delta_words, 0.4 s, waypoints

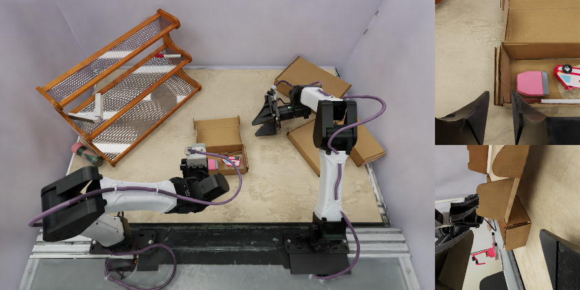R 151 792 516, -96 27 -7, 27 96 5, 84. L -69 780 346, -8 41 91, 100 1 9, 28. Camera 861, 0 88 48, 100 -1 0

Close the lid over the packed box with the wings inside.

R up 1 away 1 ccw 1 open 1 L left 2 down 14 away 10 ccw 1
